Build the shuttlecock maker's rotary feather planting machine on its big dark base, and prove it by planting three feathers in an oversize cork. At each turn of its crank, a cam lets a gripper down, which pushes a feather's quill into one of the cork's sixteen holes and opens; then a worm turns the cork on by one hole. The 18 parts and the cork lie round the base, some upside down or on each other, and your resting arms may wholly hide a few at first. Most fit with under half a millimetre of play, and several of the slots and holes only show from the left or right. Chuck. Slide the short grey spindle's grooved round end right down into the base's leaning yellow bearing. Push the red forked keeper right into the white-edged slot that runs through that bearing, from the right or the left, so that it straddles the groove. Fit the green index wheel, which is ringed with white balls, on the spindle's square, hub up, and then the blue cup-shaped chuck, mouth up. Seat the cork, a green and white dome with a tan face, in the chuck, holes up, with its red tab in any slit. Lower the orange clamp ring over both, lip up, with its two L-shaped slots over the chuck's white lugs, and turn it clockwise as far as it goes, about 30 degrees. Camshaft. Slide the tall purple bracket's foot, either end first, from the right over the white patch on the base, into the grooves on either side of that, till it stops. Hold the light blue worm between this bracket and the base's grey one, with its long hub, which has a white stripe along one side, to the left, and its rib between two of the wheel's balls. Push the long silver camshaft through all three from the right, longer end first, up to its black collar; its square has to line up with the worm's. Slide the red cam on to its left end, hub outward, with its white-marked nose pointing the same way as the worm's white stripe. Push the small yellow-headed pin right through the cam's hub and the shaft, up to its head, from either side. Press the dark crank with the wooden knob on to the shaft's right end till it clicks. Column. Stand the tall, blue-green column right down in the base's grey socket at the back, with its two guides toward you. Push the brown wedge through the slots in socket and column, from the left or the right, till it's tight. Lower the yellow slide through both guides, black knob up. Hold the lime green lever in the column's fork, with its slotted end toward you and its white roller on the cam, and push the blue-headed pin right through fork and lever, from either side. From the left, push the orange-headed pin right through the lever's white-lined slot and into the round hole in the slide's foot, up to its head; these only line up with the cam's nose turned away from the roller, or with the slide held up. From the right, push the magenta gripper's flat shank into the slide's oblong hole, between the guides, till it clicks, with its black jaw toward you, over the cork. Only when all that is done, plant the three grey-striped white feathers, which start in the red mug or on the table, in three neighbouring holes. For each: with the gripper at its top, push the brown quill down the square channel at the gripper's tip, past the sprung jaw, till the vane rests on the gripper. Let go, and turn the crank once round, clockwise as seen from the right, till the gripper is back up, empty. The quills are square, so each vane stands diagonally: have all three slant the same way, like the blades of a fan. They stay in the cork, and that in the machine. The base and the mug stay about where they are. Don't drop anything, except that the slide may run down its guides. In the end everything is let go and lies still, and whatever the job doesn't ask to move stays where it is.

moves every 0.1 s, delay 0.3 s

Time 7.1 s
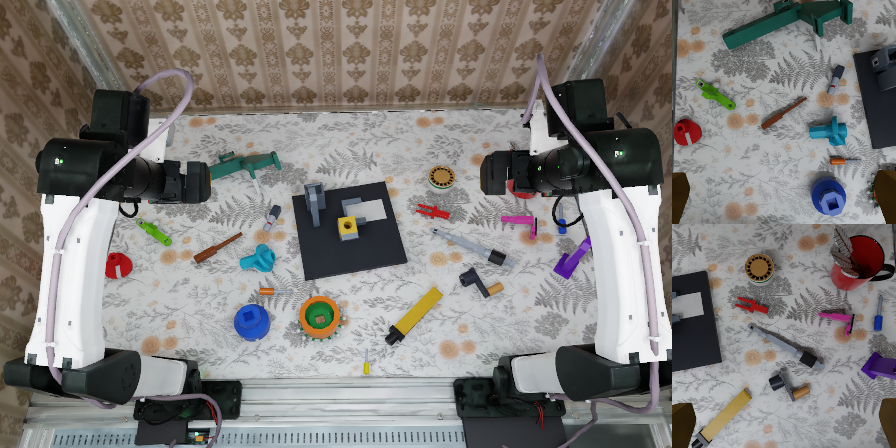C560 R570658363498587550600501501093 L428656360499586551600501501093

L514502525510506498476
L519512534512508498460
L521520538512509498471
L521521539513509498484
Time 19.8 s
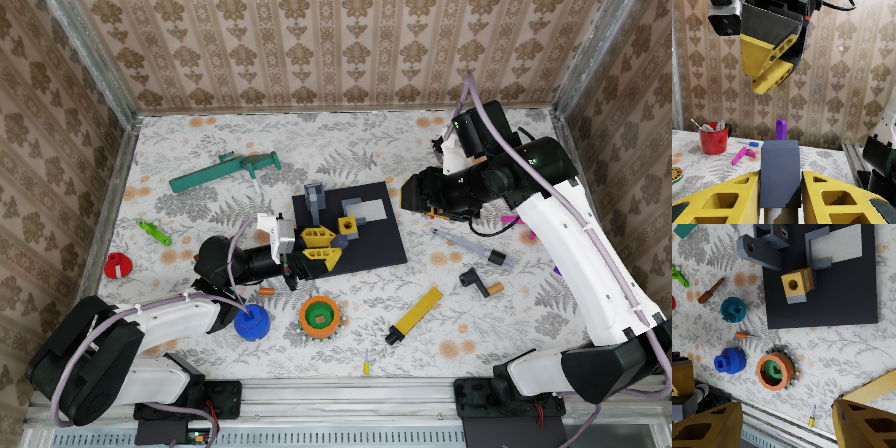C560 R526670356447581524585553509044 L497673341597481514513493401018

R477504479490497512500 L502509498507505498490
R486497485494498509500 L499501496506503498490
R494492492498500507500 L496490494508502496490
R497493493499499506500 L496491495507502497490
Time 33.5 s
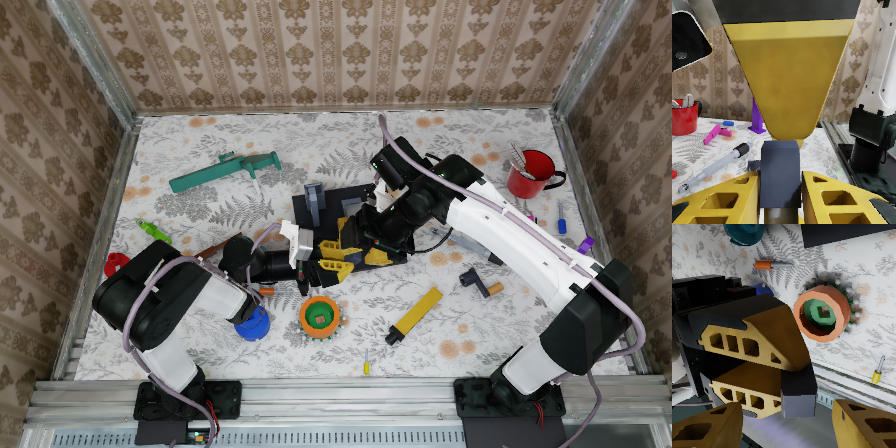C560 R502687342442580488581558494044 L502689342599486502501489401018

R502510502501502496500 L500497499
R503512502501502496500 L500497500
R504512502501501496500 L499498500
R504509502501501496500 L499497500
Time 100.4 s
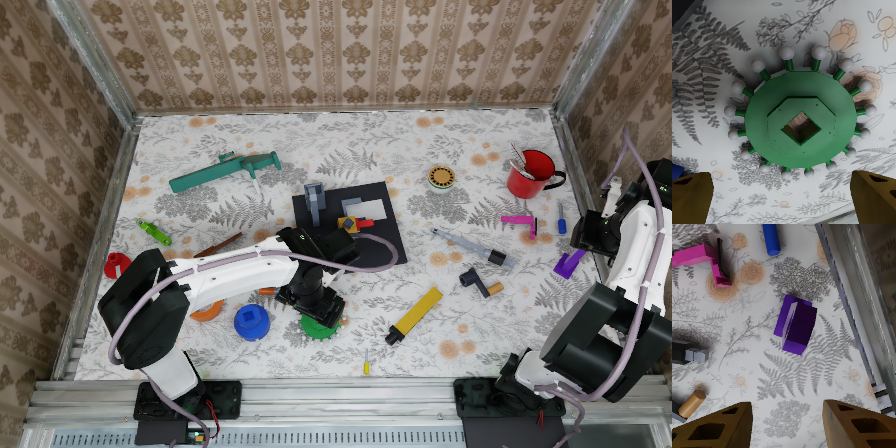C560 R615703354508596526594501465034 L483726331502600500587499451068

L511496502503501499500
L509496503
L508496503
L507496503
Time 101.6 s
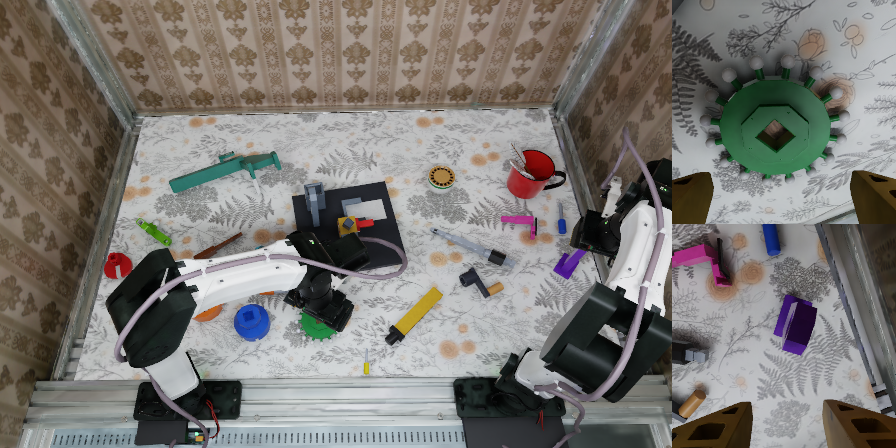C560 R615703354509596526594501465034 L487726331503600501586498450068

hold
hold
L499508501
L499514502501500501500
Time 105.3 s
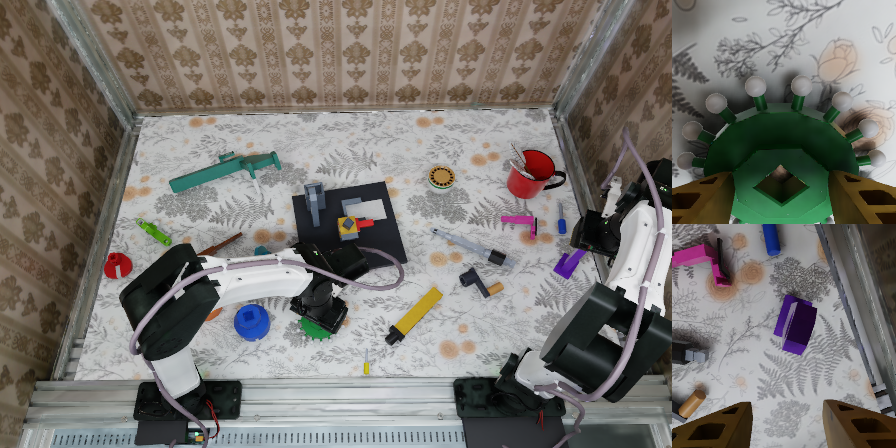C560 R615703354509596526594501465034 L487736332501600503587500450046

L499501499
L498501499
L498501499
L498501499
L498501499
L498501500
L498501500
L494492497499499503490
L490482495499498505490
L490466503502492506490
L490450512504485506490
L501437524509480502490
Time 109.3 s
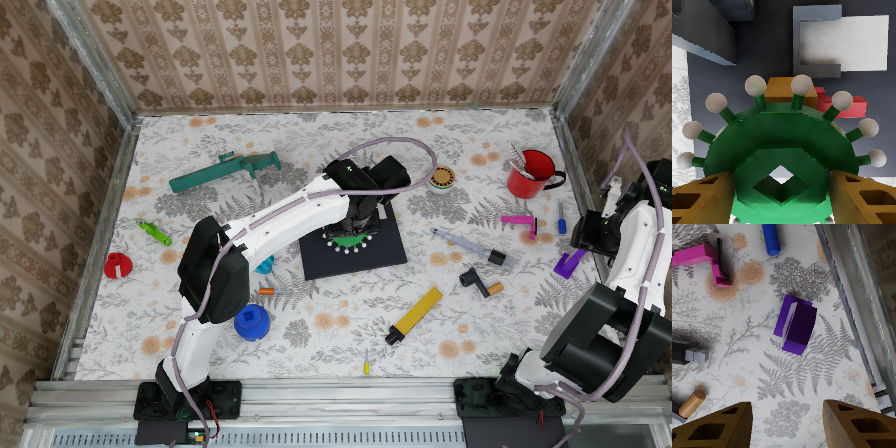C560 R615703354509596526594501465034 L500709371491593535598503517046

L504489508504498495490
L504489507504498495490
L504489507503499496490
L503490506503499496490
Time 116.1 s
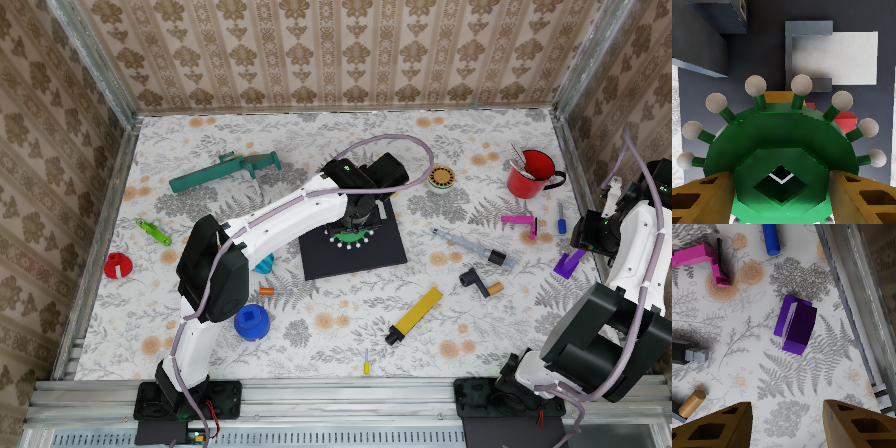C560 R615703354509596526594501465034 L501709374494593537598499519046

L499502502
L499504503499499501500
L499507503
L498509503
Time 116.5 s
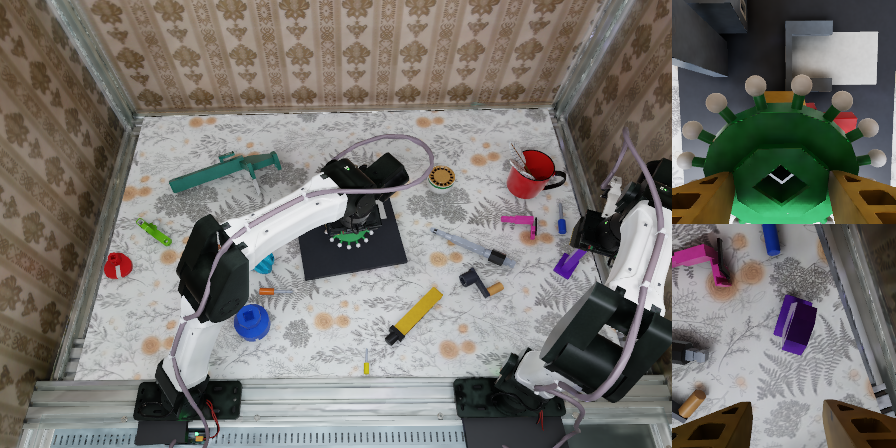C560 R615703354509596526594501465034 L501709374494593537598499519046

L498509502
L498508501499500501500
L498507500
L498507500
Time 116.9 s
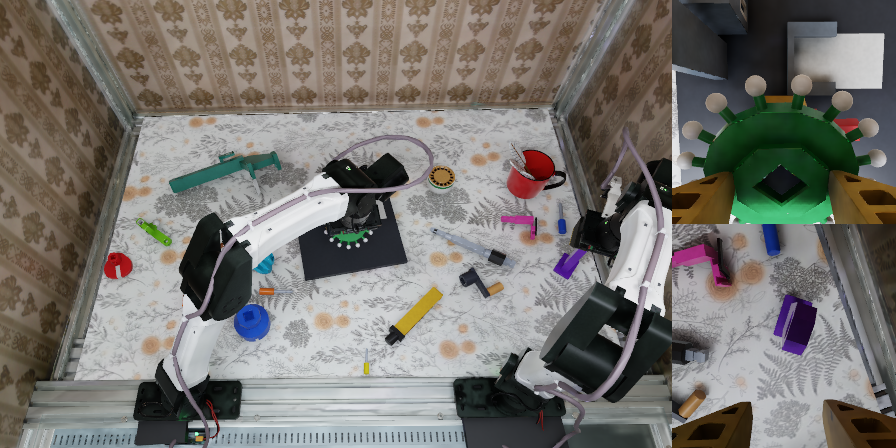C560 R615703354509596526594501465034 L501711375493593537598500519046

L498509501
L498510502
L497511502
L497511502
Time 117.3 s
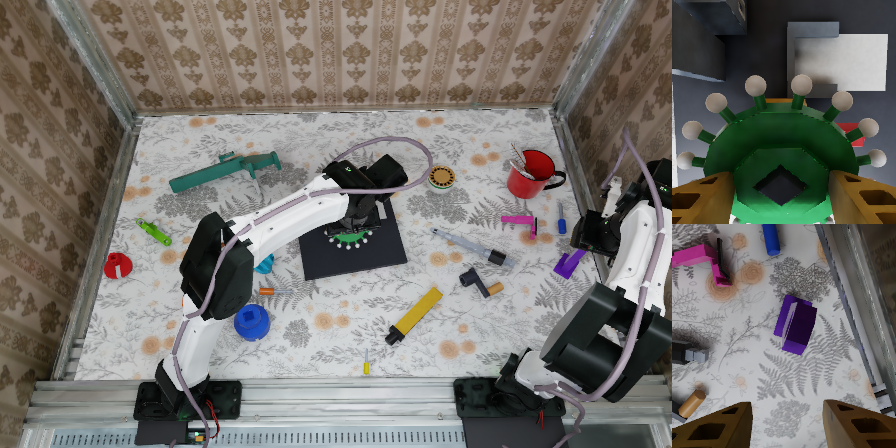C560 R615703354509596526594501465034 L501712375493593537598500519046

L498511501
L497511500498500501500
L496512500497500502500
L495515499497499503500
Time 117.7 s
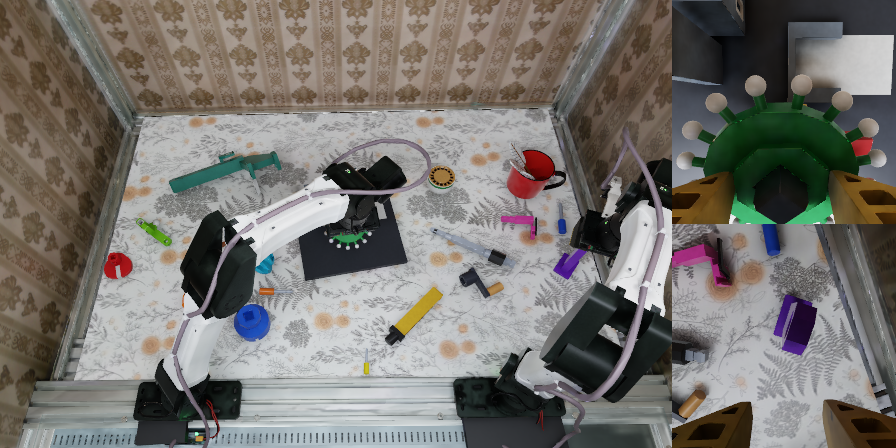C560 R615703354509596526594501465034 L501715376493593537598500519046

L494517499496499503500
L493520499496499504500
L492522499495499504500
L500500500500500500500
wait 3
R500499501499504500500 L502498498
R501498502499508500500 L504496495500501499500
R503498505499513500500 L502497495500500500522
R505498508499516500500 L500499495499500501522
R507498512500518500500 L497489491498500502513
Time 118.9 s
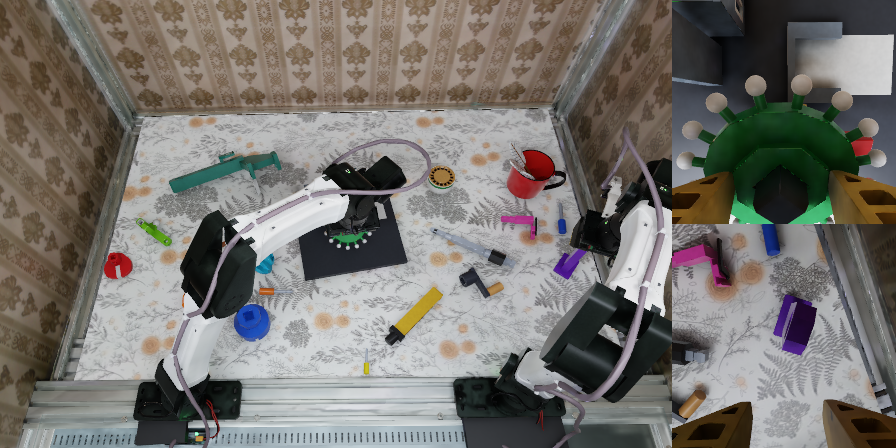C560 R616703354509596525593501464034 L501715376493593537598500519046

R508500513500521500500 L496480485497501503500
R508504513500521499500 L488468483497504502500
R508506514500519499500 L481459482496506501500
R508506514501515498500 L480458482497507500500
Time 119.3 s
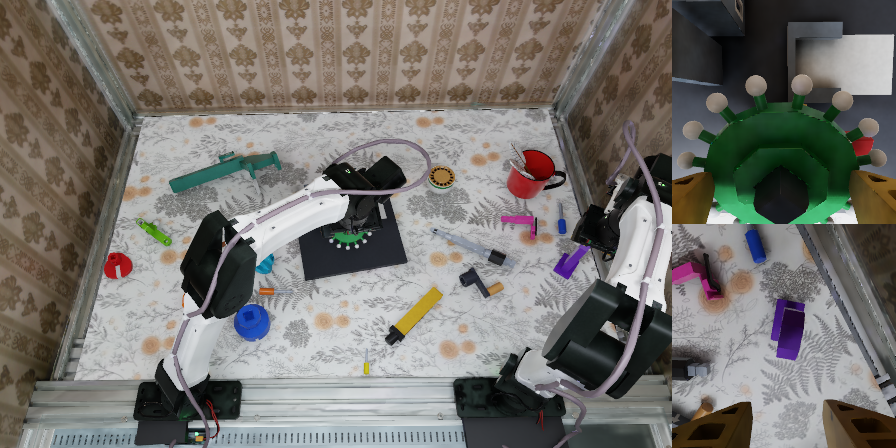C560 R617702355512596523587501451034 L500715376492593537598501519067

R510508512501510498500 L472453484498509498500
R510509511502505499500 L465454486498511496500
R509511509501501499500 L459461488497511497500
R507511507 L456469488496512497500
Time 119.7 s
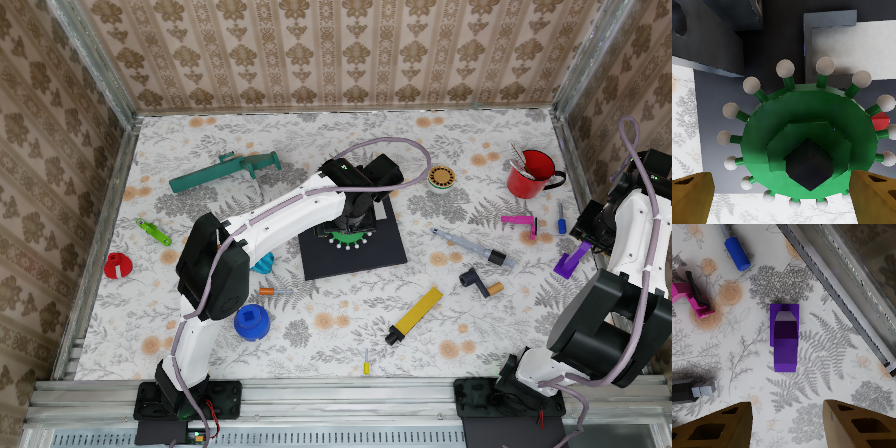C560 R618705357515597519578501438034 L497710373490593535599505514067

R504510505 L458476488496513497500
R503509503 L460480486496514497500
R502509502 L461481486497514496500
R502509501 L462483486498515495500
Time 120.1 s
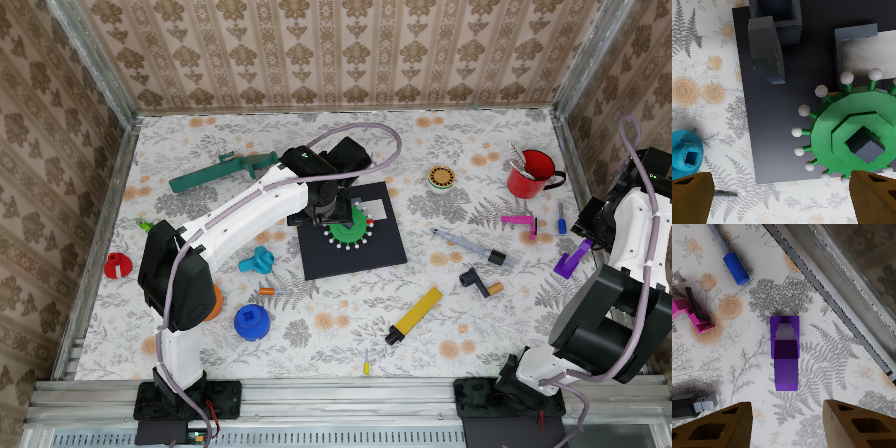C560 R619705359516596521577501436034 L484701373493594534600505507067

R501508501 L462484486499515495500
R501505500 L463487487500514494500
L465489487502513493500
L469491486502511493500
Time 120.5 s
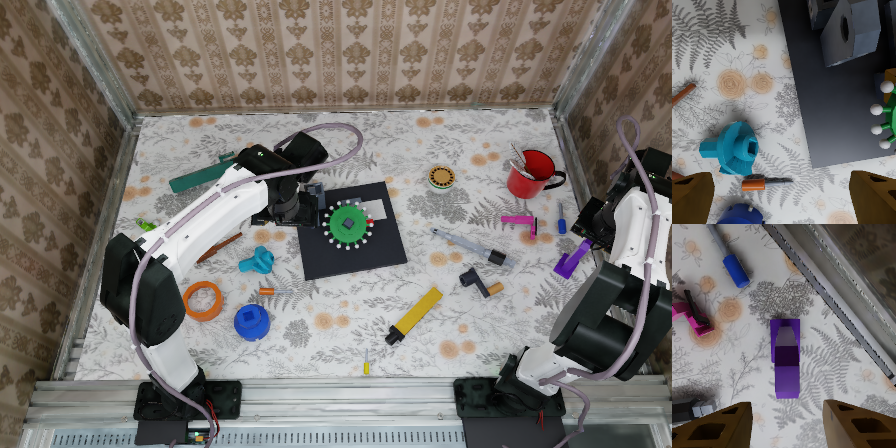C560 R620707360516597521577501436034 L468700370495596529600507497067

L479490489503510493500
L486491491503508494500
L490494491503507494500
L490495491503506494500
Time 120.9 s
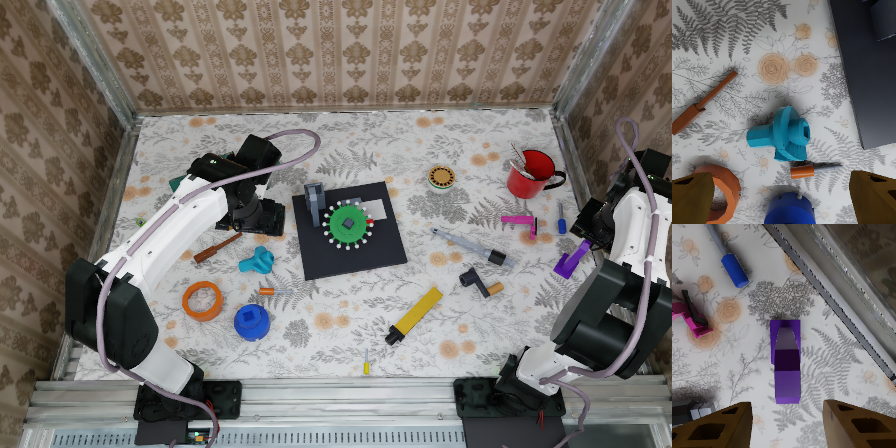C560 R620708360516597520577501436034 L454700367497596527599506490067

L492494491503505494500
L495491494504504494500
L498491495504504494500
L499491495504504494500
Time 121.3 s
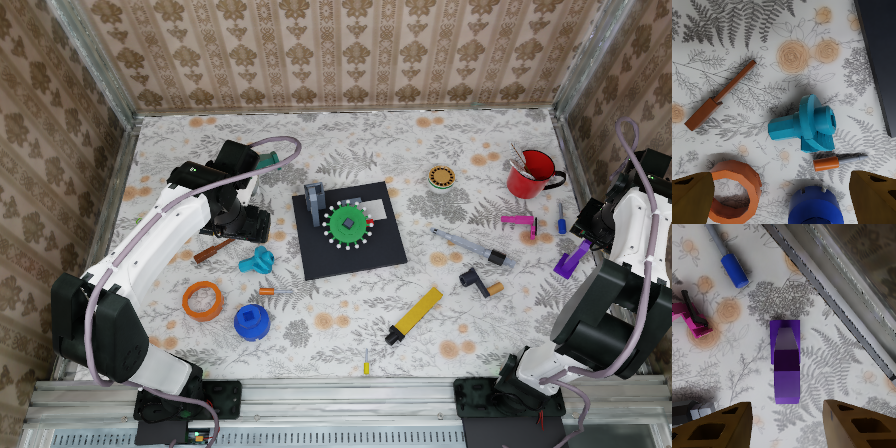C560 R620708360516597520577501436034 L447702364498597526599506486067

L499492494504503494500
L499491494504503494500
L500491495504503494500
L502490496504502494500
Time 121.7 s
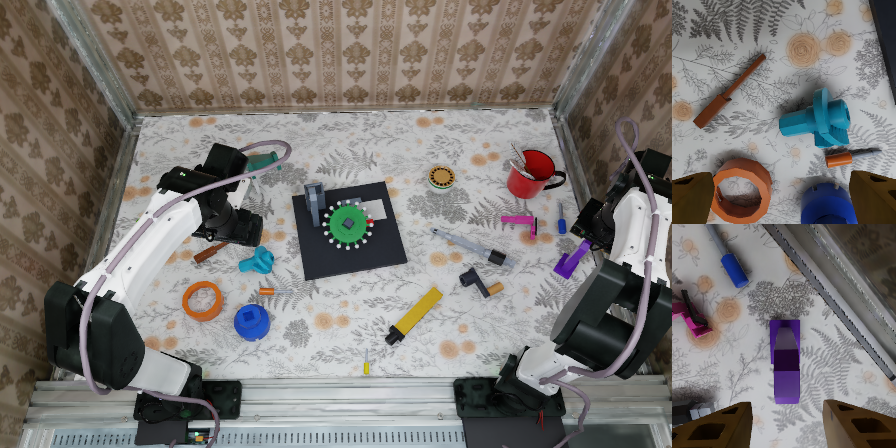C560 R620708360516597520577501436034 L444703363498597526598506484067

L505490497504502494500
L506490497504502494500
L507490498504502494500
L507489497504501494500
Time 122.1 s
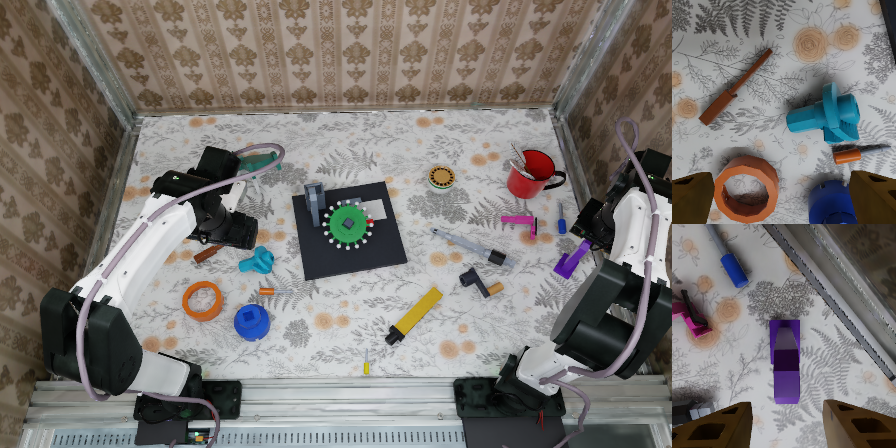C560 R620708360516597520577501436034 L442703362498597526598506483067

L507489498504501494500
L506490498503501494500
L504495499501501496500
L502499499
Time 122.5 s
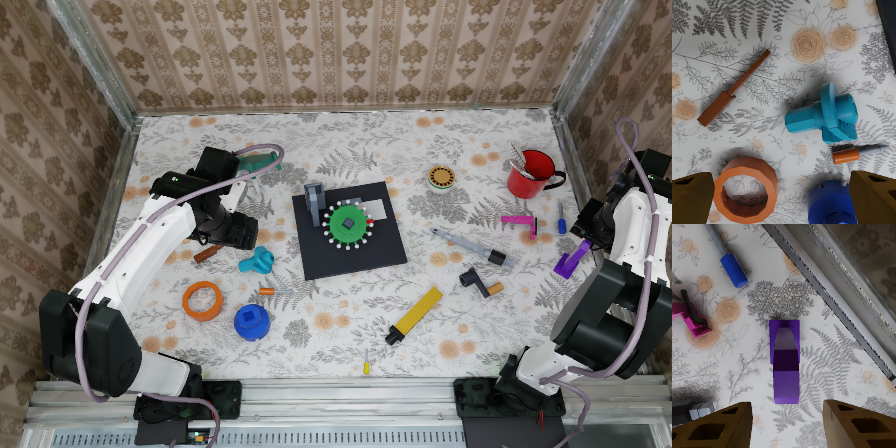C560 R620708360516597520577501436034 L442702362500596527598505482067

hold
hold
hold
hold
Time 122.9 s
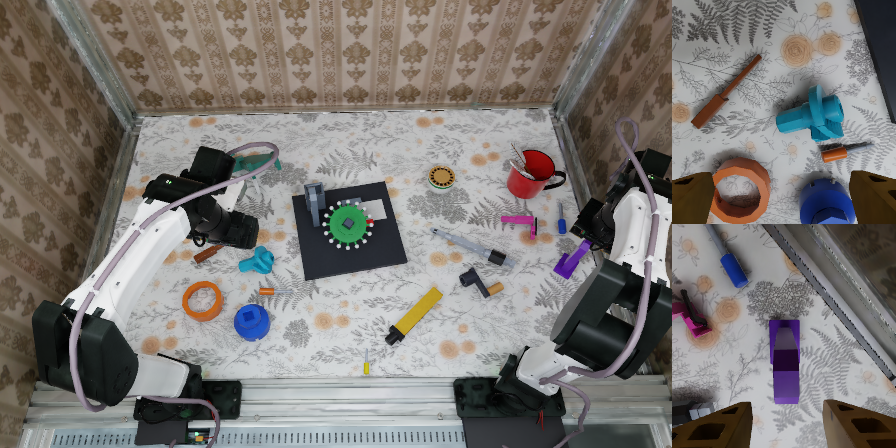C560 R620708360516597520577501436034 L443700362504596529598501482067

R500503501
R500507502500501501500
R501508502
R502508504
R504509506
R504510507
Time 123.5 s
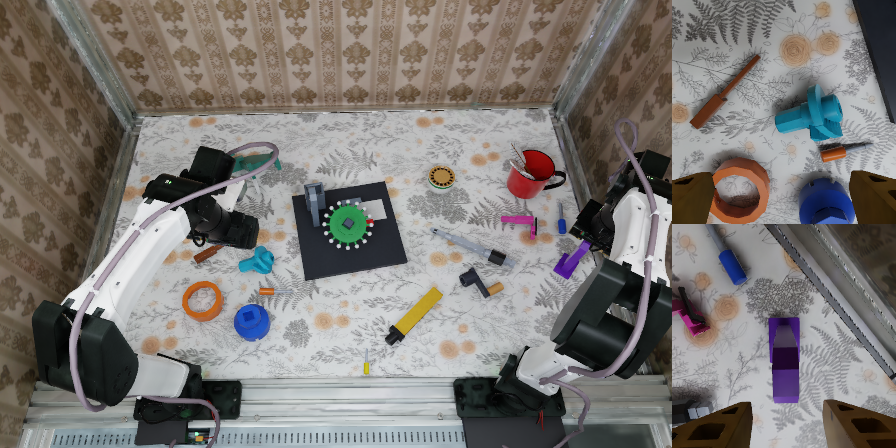C560 R620709360515597519577500436034 L443700362505596529598501481067

R504511508
R504511508
R504507508503500499500
R504506507503500499500
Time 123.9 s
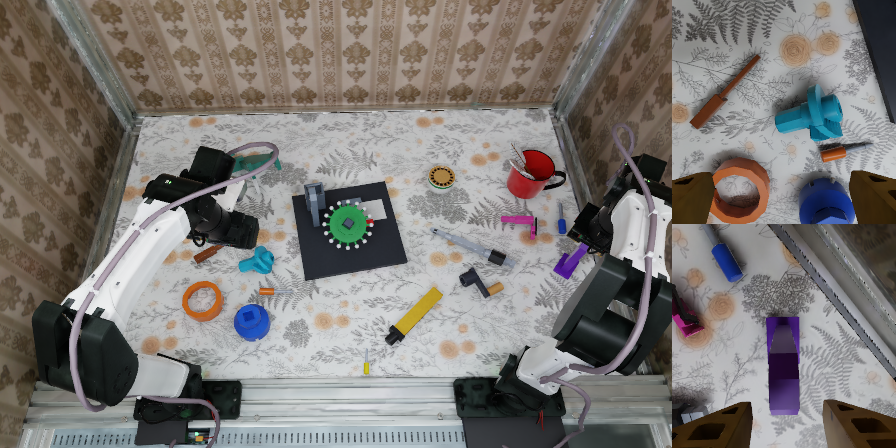C560 R620712359515597518577500436034 L443700362505596529598501481067

R504506507503500499500
R504507507
R503508507
R503508507
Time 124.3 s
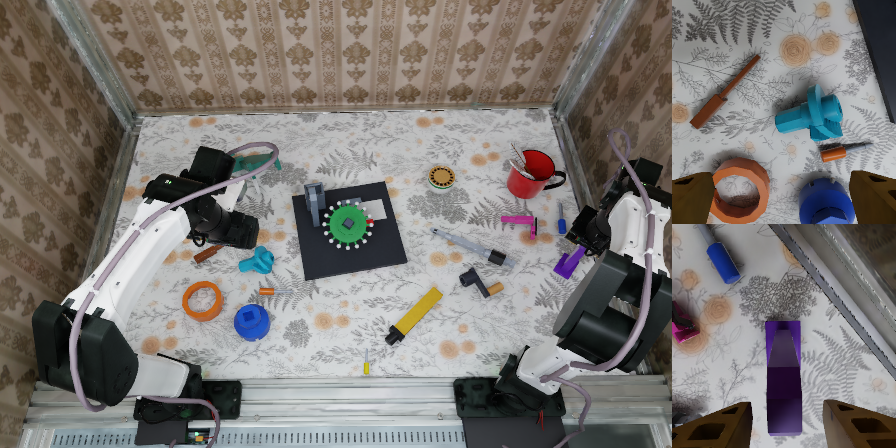C560 R621715360515597518577500436034 L443700362505596529598501481067

R503506507
R502503506
R502501506
R502500505
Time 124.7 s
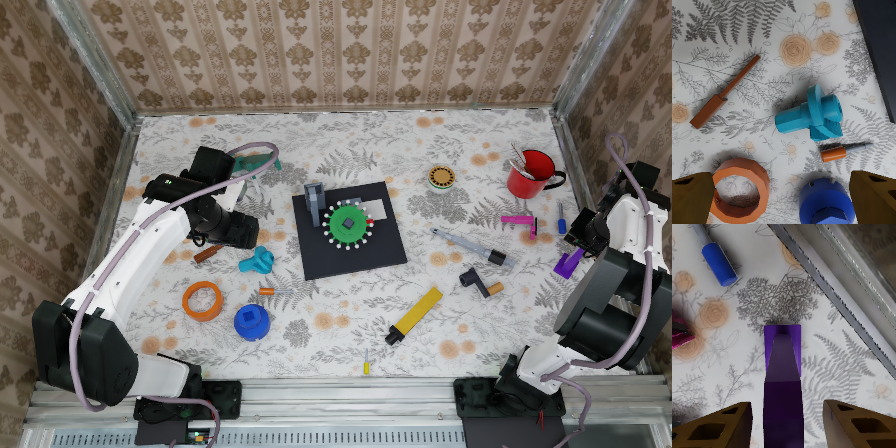C560 R621718360515597519577500436034 L443700362505596529598501481067

R501500505
R501500504
R501500504
R500500503
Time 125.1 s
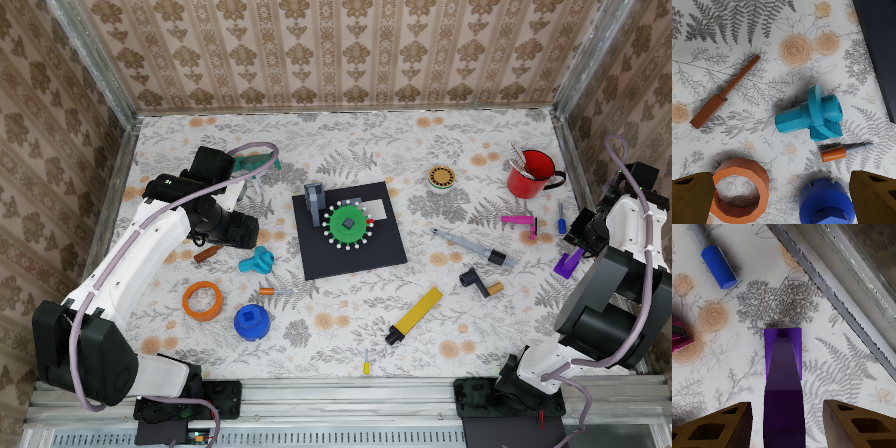C560 R621718361516597519577500436034 L443700362505596529598501481067

hold
hold
hold
R499500501500500500465
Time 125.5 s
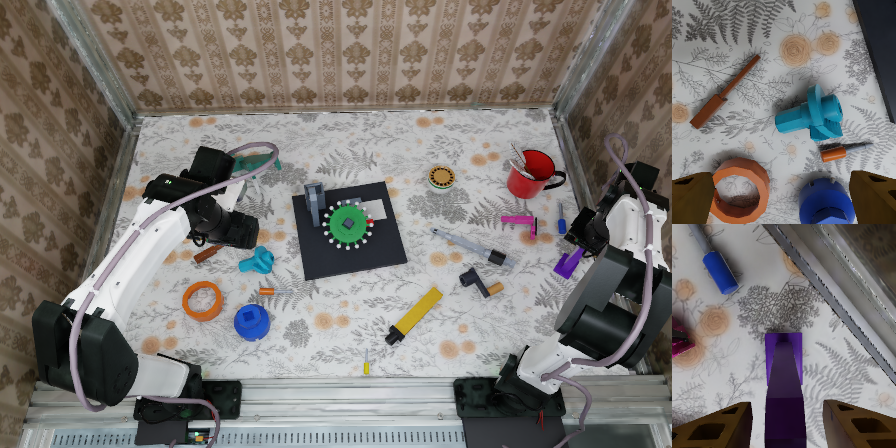C560 R622718362516597520577500436034 L443700362505596529598501481067

R499500500500500500465
R499500500500500500486
R500500500500500500486
R500500500500500500486
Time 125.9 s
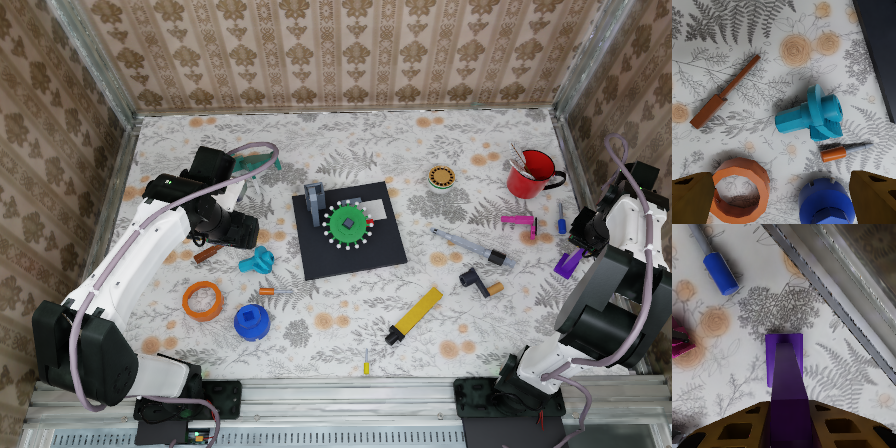C560 R622718362516597520577501436014 L443700362505596529598501481067

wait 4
R497491496498500501490
R494482492497501502490
R483470500496497503490
R474459509497494502490
R466458518498490500490
R462465518498490500490
R464473513497492501490
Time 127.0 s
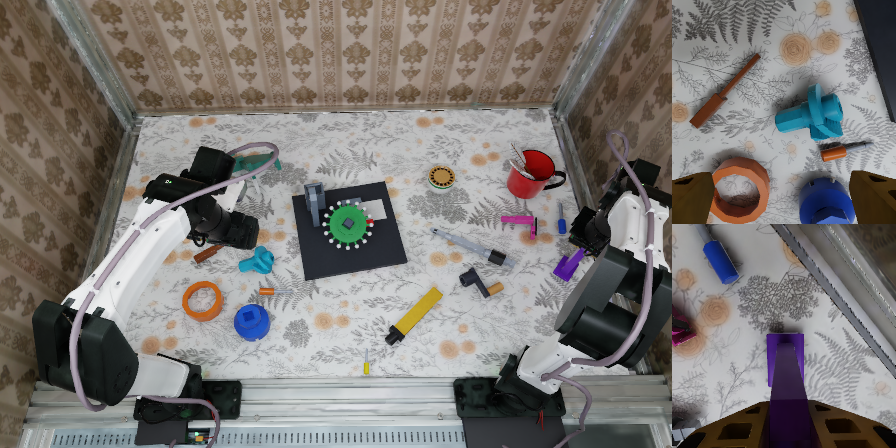C560 R620715361514597518578500437015 L443700361505596529598501481067

R466477512497492500490
R466480514497492500490
R466481515498491499490
R465482516498491499490
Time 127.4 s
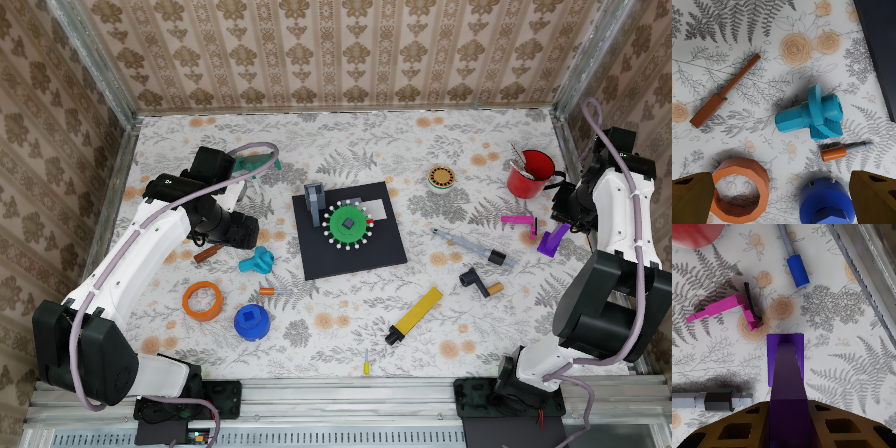C560 R608705370511597521586501449015 L443700361505596529598501481067

R465483515499491498490
R466485515499492498490
R465487515499492498490
R465488516499492498490
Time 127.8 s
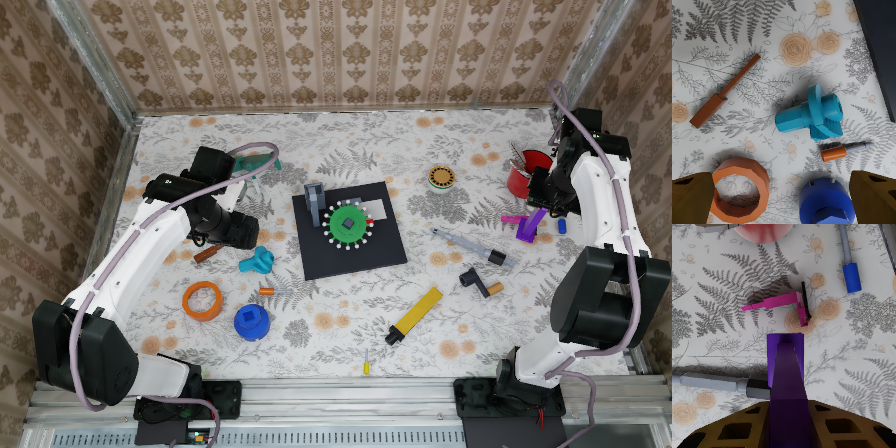C560 R595701377508597523592501462015 L443700361505596529598501481067

R465489515499492498490
R463490514500492498490
R463491513500492498490
R463491513500493498490
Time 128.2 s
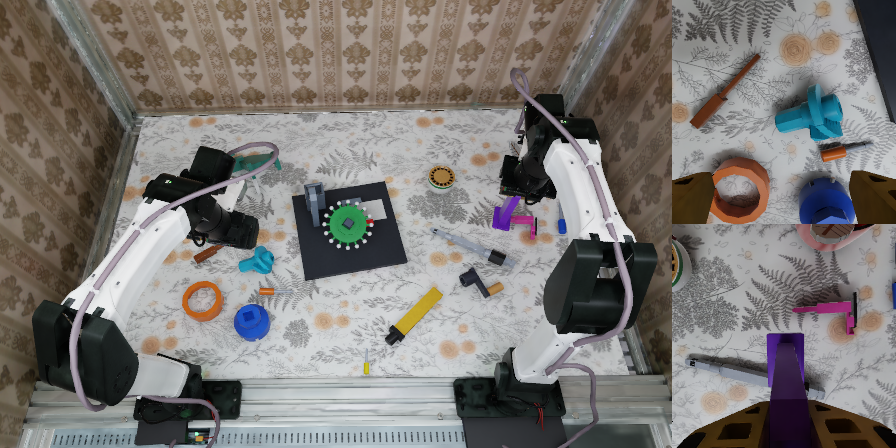C560 R582699383505597523597501474015 L443700361505596529598501481067

R463492514500493499490
R463494513500493499490
R463495512501493498490
R461496510501494498490
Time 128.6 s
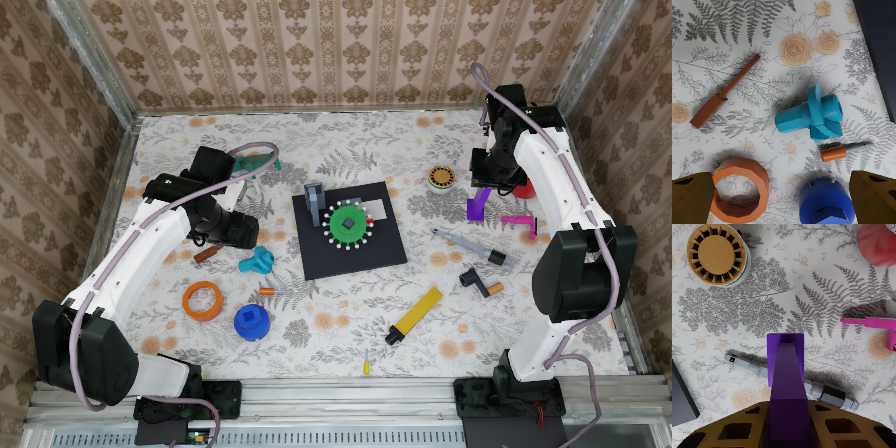C560 R568699388502597524599501486015 L443700362505596529598501481067

R460496510501494498490
R462496510501494499490
R462497509501494499490
R462499508501495499490
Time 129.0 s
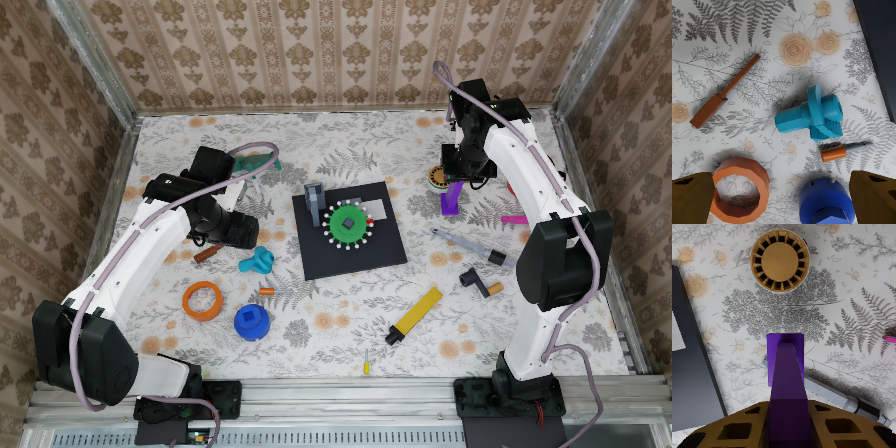C560 R554700392499597524600501497015 L443700362505596529598501481067

R461499507501495499490
R460500507502495499490
R460502506502495498490
R460503506502496498490
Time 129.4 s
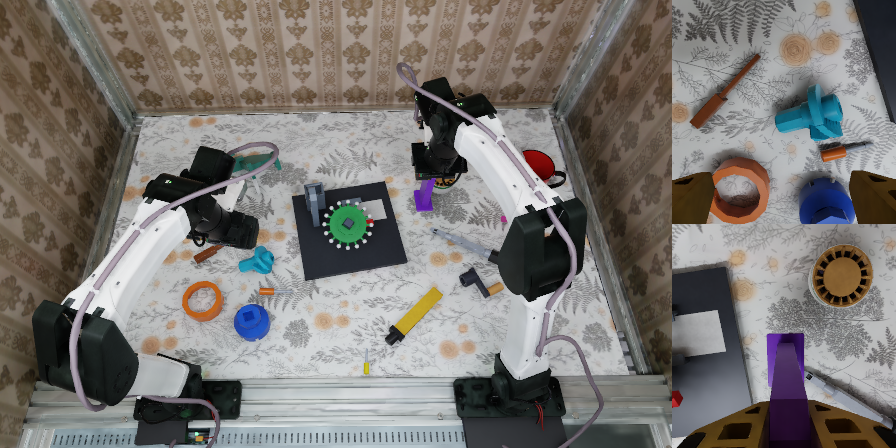C560 R541702395497597525600502507015 L443700362505596529598501481067

R463505506502497499490
R469506505502498499490
R476505505
R485500507503501500490
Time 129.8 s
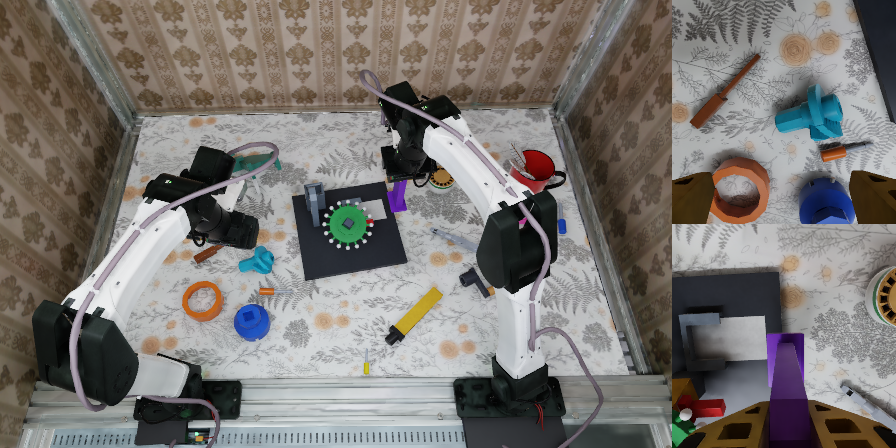C560 R526705397494597525599502516015 L443700362505596529598501481067

R489500508504502500490
R491501507504502500490
R490504507504502500490
R491507505503501499490
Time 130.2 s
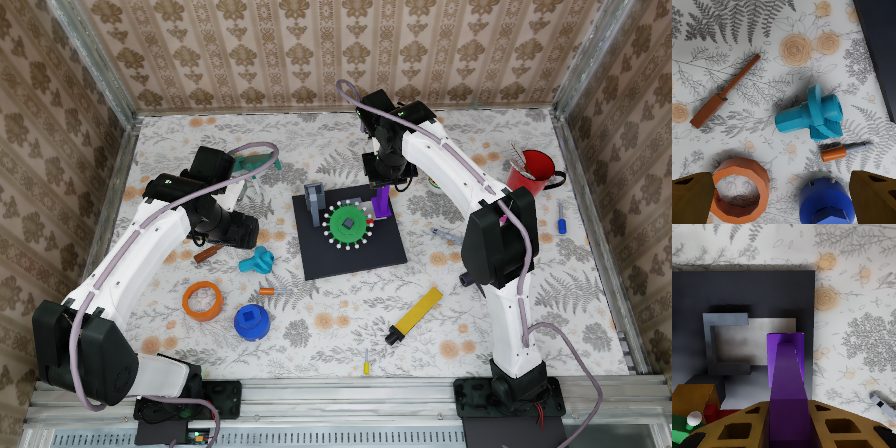C560 R519709396494597523598501519015 L443700362505596529598501481067

R492509504
R494510503
R495511502500502498490
R495511502
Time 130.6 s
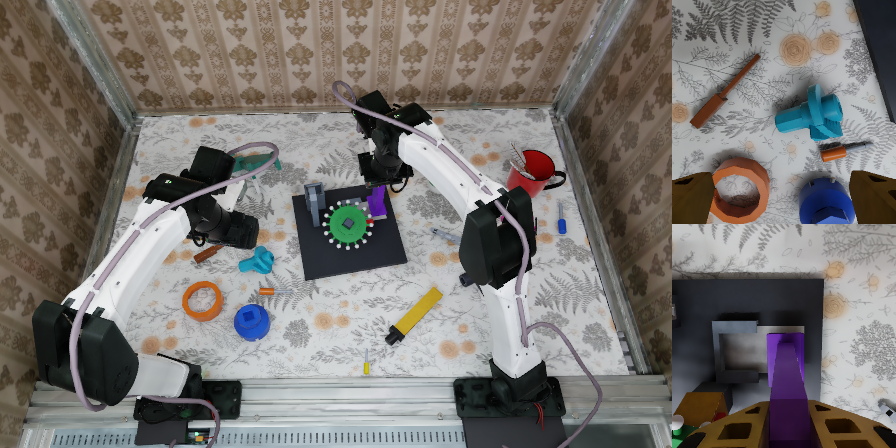C560 R517710397493597525598502520015 L443700362505596529598501481067

R496509502
R497505502
R498502502
R499501502
